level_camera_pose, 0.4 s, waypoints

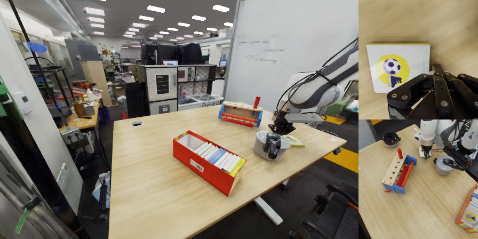R 549 393 562, 0 100 -2, -100 0 8, 2. Camera 406, 1 45 89, 100 -2 0
R637598390500600498400500508002

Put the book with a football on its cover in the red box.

R637592389500600500400500497002
